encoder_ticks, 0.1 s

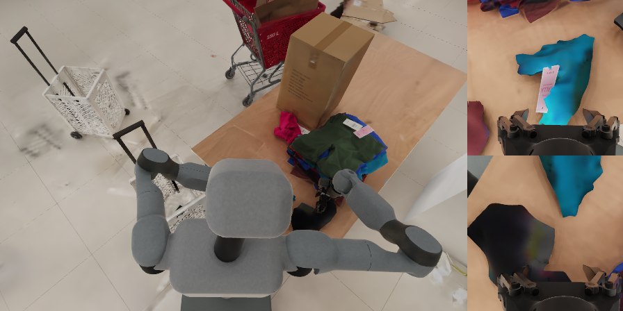R joints 12 -3 -68 103 14 -23 -59, 332 -448 65, 4 12 -99, 97 -26 1, 89. L joints -18 -73 88 -98 -91 27 -22, 390 -149 37, 22 -52 -83, -92 -39 0, 88. Camera -152 -5 1287, 53 -1 -85, 1 -100 2
2179,2018,1273,3223,2209,1783,1371,89,1848,1212,3051,938,1018,2351,1803,88

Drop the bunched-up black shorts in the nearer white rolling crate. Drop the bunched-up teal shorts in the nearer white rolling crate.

2166,2035,1258,3212,2217,1787,1398,89,1850,1189,3069,970,1016,2335,1812,89
